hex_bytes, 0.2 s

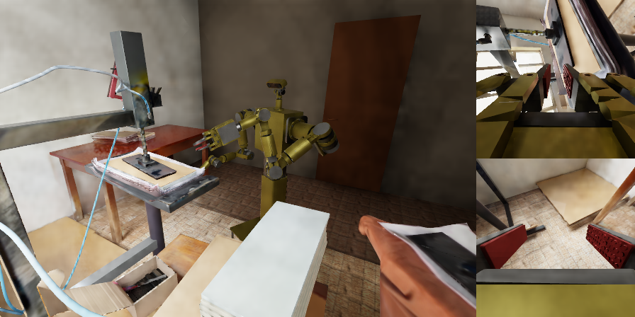R -440 877 1630, -65 66 -38, -51 0 86, 83. L -187 315 1026, -90 38 -22, 37 93 9, 20. Base. Camera 774, 0 34 94, 100 0 0

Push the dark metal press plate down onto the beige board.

done
